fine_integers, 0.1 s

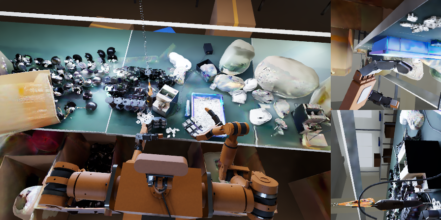R 524 -219 226, 78 43 45, 17 -85 50, 114, tips -130 -32 146, -227 -161 107, -204 -194 104, -175 -220 94. L 402 26 124, -23 -96 15, 60 -26 -76, 111, tips -132 43 140, -204 168 110, -179 197 109, -150 222 99. Camera -100 -12 1269, 52 2 -86, 8 -100 2
52406,-21911,22619,13681,8318,26052,11400,-12966,-3170,14629,-22655,-16147,10690,-20412,-19425,10404,-17509,-21979,9393,40206,2552,12438,8264,16515,-20956,11104,-13230,4289,14044,-20440,16768,11047,-17861,19712,10928,-15036,22232,9880

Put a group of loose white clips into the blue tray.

53022,-23142,22624,13734,7780,25581,11400,-12983,-3240,14590,-22671,-16156,10677,-20376,-19383,10352,-17463,-21947,9434,40202,2559,12429,8260,16516,-20956,11065,-13231,4291,14042,-20456,16775,11011,-17847,19680,10839,-15053,22248,9872
